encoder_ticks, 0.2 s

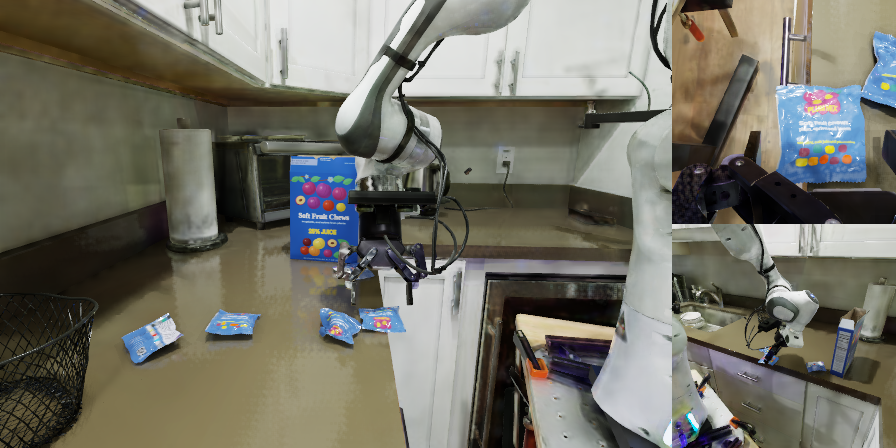R joints 3 4 -17 -146 33 127 29, 371 -7 22, -19 47 -86, 93 37 0, 89. Camera 239 533 289, 36 -91 -23, -93 -37 1
2079,2098,1857,386,2419,3491,2382,89

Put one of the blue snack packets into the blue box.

2085,2110,1863,379,2426,3523,2380,89
